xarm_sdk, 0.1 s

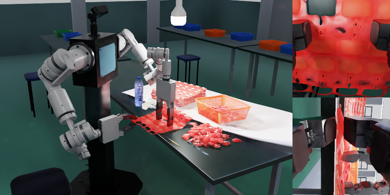R 221 100 7, 47 88 0, 0 -1 100, 21. L 423 105 24, -2 0 -100, 79 -62 -2, 102. Camera 946 -1677 865, -32 88 -34, 94 34 0
right.set_servo_cartesian([221.0, 99.9, 7.5, 89.7, -0.2, 152.1])
right.set_gripper_position(177)
left.set_servo_cartesian([422.9, 104.9, 24.1, -179.0, 0.6, 52.0])
left.set_gripper_position(850)

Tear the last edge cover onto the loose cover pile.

right.set_servo_cartesian([222.6, 102.8, 7.6, 89.7, -0.2, 152.0])
right.set_gripper_position(151)
left.set_servo_cartesian([422.9, 104.6, 24.1, -179.1, 0.6, 52.2])
